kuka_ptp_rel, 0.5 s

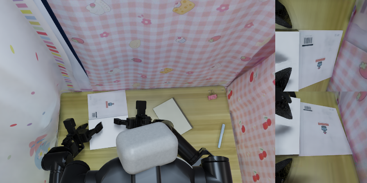R joints -5 -14 41 -106 -77 39 -43, 330 110 23, 36 53 -77, 12 -84 -53, 92. L joints 37 22 17 -124 49 47 -5, 315 266 19, 64 -34 -69, -3 -91 41, 92. Camera 51 11 1298, 33 0 -94, -4 -100 -1

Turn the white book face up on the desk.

R: PTP_REL {A1 -2.34, A2 -0.14, A3 4.11, A4 0.52, A5 -2.11, A6 -3.64, A7 -2.31}
L: PTP_REL {A1 -0.16, A2 -0.86, A3 -1.21, A4 -0.97, A5 -0.37, A6 0.24, A7 1.34}
